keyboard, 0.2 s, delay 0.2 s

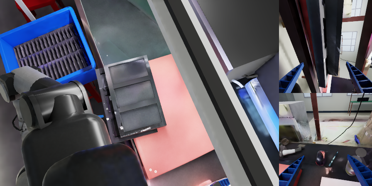R 353 913 -87, 83 29 47, 49 1 -87, 102. L -173 1069 198, 94 20 28, 20 -98 2, 102. Camera 1158, 0 96 29, 100 0 0

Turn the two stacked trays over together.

L> w1
